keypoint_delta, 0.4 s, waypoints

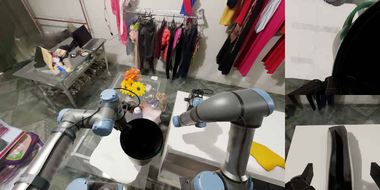R 425 892 772, 21 69 70, 96 0 -29, 88. L -112 742 395, 11 99 -4, 95 -12 -29, 5. Camera 1035, 0 73 68, 100 0 0

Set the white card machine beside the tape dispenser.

R482440529461501481461500530 L500500500495501501505499499
